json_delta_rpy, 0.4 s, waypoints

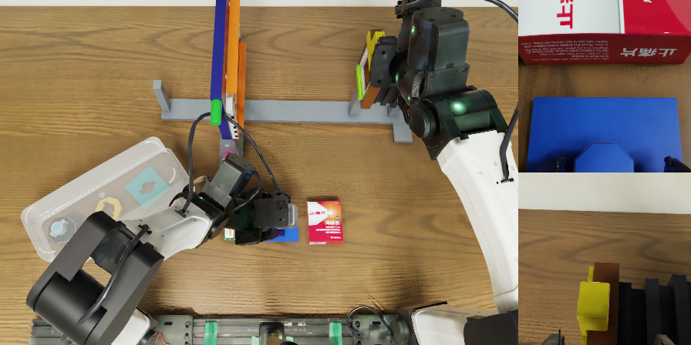R 446 -188 299, 82 1 -57, 2 -100 1, 34. L 211 -13 26, 0 -70 -71, -100 0 0, 36. Camera 22 31 890, 33 -1 -94, 0 -100 1

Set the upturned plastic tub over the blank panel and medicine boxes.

{"right": {"position": {"x": 0.0, "y": -0.2, "z": 0.0}}, "left": {"position": {"x": 6.5, "y": -4.6, "z": 8.1}, "rotation": {"roll": -1.1, "pitch": -1.3, "yaw": 0.0}}}
